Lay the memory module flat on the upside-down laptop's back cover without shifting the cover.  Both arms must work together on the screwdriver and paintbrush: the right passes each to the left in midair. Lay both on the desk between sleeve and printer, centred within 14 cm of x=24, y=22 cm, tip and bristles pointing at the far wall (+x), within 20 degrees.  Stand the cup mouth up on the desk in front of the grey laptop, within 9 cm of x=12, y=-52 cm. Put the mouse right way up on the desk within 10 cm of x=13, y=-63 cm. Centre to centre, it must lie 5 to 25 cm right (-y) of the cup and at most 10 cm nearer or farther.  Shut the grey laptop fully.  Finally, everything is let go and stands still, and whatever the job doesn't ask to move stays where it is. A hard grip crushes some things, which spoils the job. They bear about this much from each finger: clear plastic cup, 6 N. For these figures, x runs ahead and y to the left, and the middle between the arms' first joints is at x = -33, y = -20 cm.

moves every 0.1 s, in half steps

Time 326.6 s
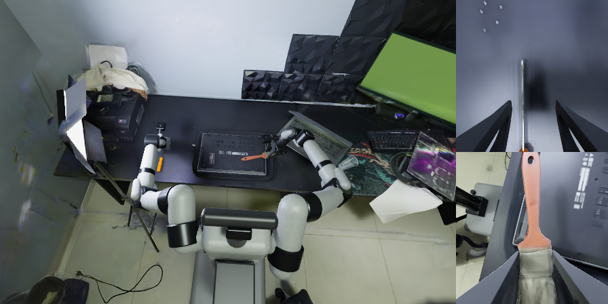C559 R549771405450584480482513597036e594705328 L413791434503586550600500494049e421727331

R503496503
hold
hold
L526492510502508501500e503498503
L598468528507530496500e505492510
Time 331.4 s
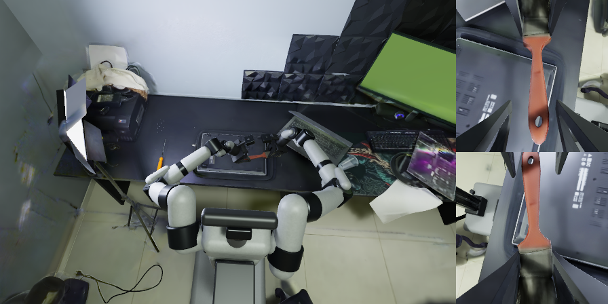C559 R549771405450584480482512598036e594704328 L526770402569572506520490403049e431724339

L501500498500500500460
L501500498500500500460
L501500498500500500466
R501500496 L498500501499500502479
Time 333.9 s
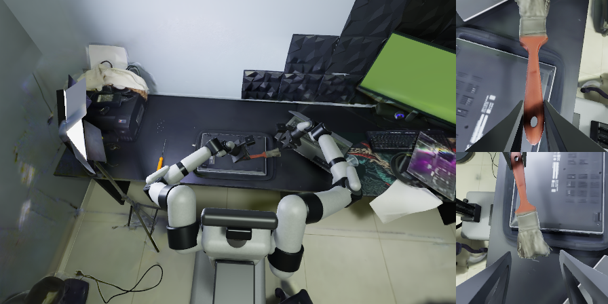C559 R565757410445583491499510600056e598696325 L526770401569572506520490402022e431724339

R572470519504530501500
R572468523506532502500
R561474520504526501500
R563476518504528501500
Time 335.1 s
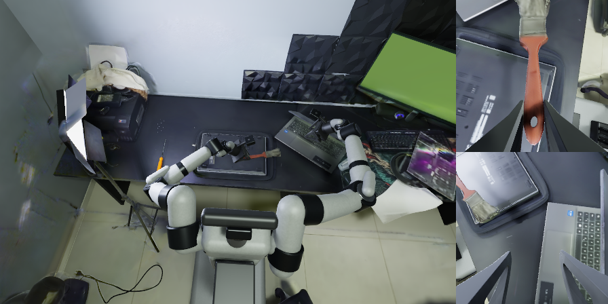C559 R598745421447579532555503584056e603689319 L526770401569572506520490402022e431724339

R579490516503542503500
R568494516505542504500
R565496515505540504500
R563500512503540503500
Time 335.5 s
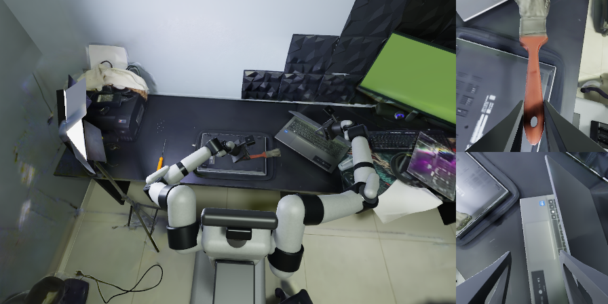C559 R611743425457576548576502565056e604689317 L526770401569572506520490402022e431724339

R562498516505540504500
R561500513505540504500
R559504513505540506500
R555508512505540506500
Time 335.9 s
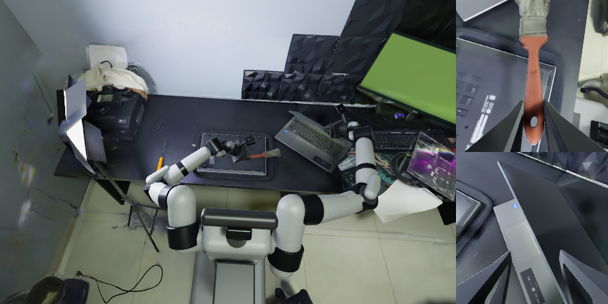C559 R623742428471573562591502541056e604690317 L526770401569572506520490402022e431724339

R552508513505540506500
R546512513503538505500
R546514513503538505500
R546516513505540506500
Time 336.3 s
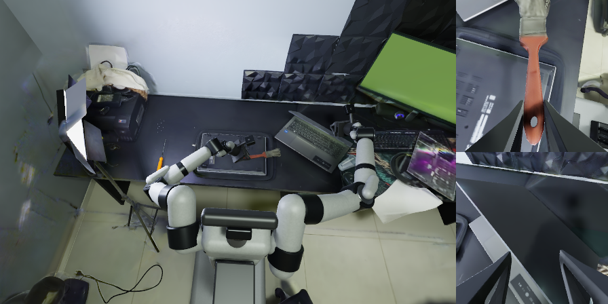C559 R634743431488570571599503514056e603692320 L526770401569572506520490402022e431724339

R542520512505536506500
R525518507501522504500
R519520506501518504500
R519516507503518503500
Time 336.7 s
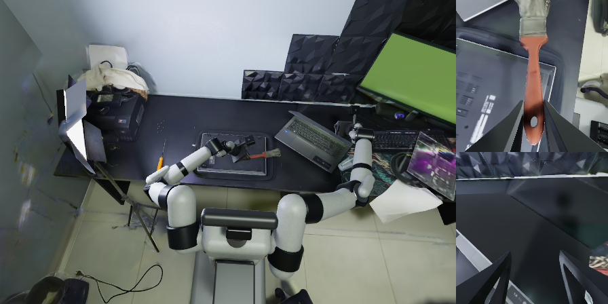C559 R640745433499568573600505497056e601695322 L526770401569572506520490402022e431724339

R519516507503516503500
R515518504501514502500
R509510505499510502500
R505506506
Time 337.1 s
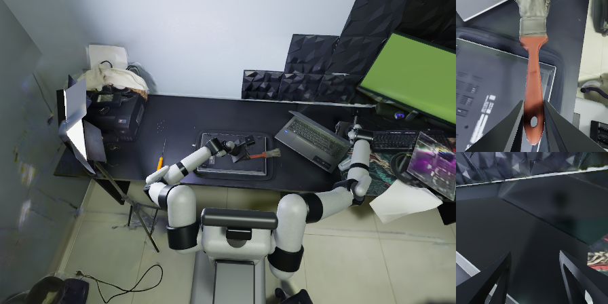C559 R642749433503568573599507489056e599697325 L526770401569572506520490402022e431724339

R505508504502504501500
R505506504502506501500
R507506504502506501500
R505512504
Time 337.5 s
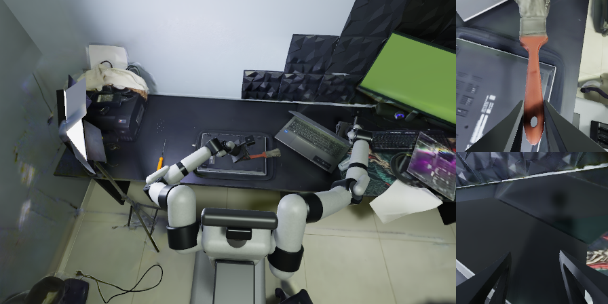C559 R643750434505568573599508486056e599697326 L526770401569572506520490402022e431724339

R505510504502504501500
R503502503
R501498504
hold
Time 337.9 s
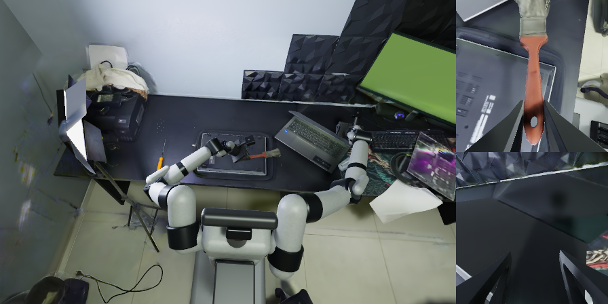C559 R644750434506567574599508485056e598698326 L526770401569572506520490402022e431724339

hold
L494500507499496498490e497502497
L477502522500484494490e489514487
L448510541499468489490e480528469
L411520555499452487490e468540453
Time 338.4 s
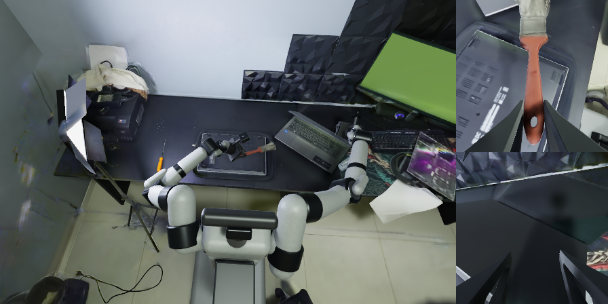C559 R644750434506567574599508485056e598698326 L519771408570569517535488407022e428728335

L382532555498442487490e462546437
L353546549499434489490e460550424
L321558536497430495490e457546412
L301566513496428501490e459540405
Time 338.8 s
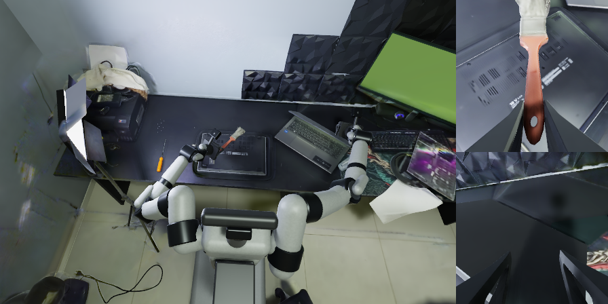C559 R644750434506567574599508485056e598698326 L486778419558565550574484435022e421736321

L293566488495430509490e461530403
L300562463494434513490e465520405
L319552448494442515490e469510412
L343540440494452519490e475504422
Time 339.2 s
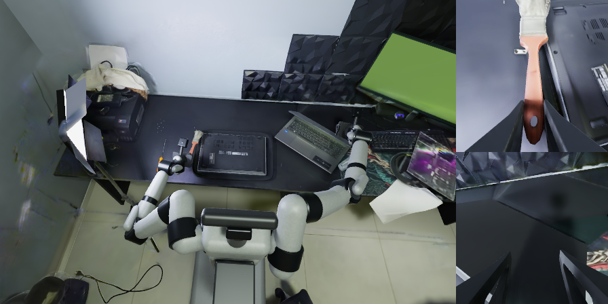C559 R644750434506567574599508485056e598698326 L445789413522571567597491477022e414740303

L377526442495462517490e481498436
L414514452496474513490e485496452
L453508470498486508490e491496472
L484500489e495498488
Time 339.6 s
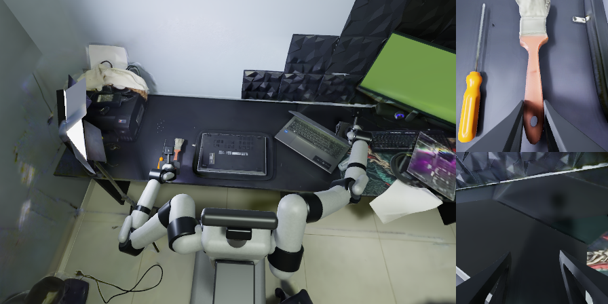C559 R644750434506567574599508485056e598698326 L428793405505575566600499494022e411740294

L502494501
L503490505
L501492502
L501492502
L501492504
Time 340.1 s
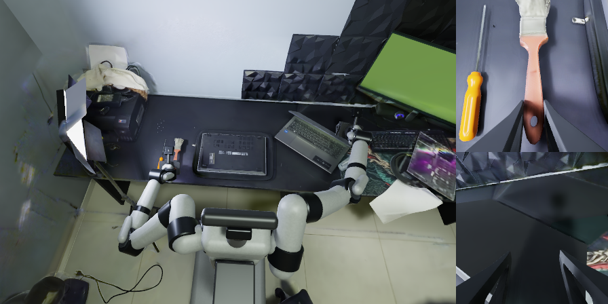C559 R644750434506567574599508485056e598698326 L429792405505574567600499494022e411740294

L501496502
hold
hold
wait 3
R500500500500500500460 L500504500
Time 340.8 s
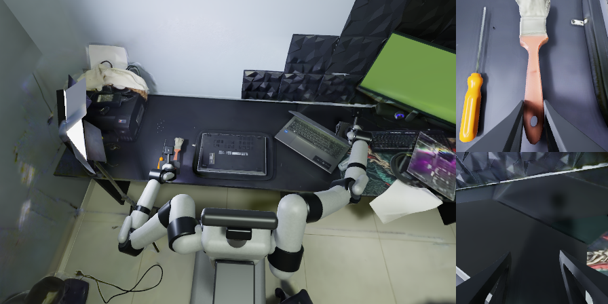C559 R644750434506567574599508485049e598698326 L429792405505574567600499494022e412740294

R500500500500500500460 L500508500
R500500500500500500460 L500512500e525528493
R500500500500500500479 L498512499e532536490
L507518496
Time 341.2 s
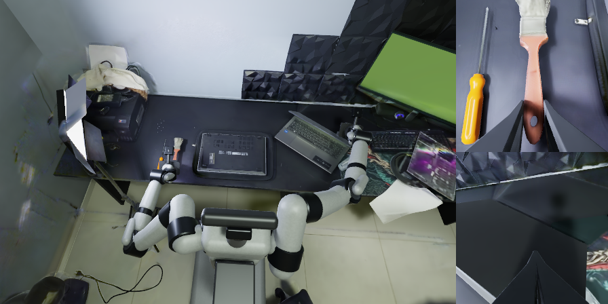C559 R644750434506567574599508485000e598698326 L428793405504573568600501494022e415744293

L507514498
L504514499499498498490e526526495
L504514499e535532494
L507516498
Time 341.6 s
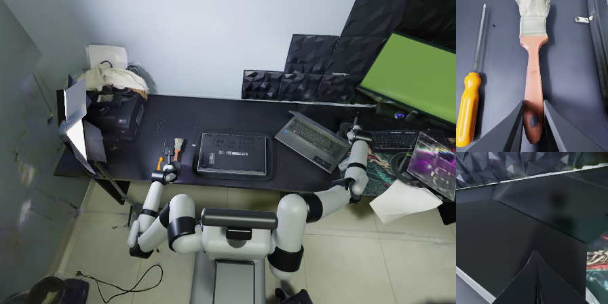C559 R644750434506567574599508485000e598698326 L429794406503573568600500495022e419748293

L503516497
L503516497
L503516497e531524494
L501518498e537530494
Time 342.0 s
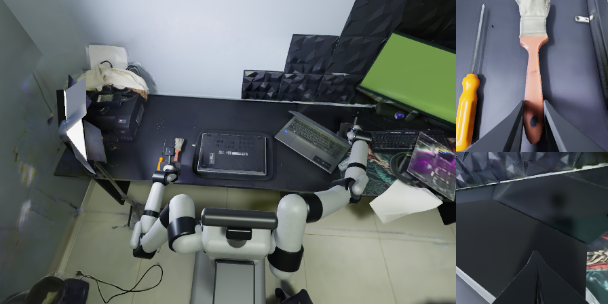C559 R644750434506567574599508485000e598698326 L429796406503573569600501494022e421750292

L506522493
L506518495
L503516497
L502516499e523516498
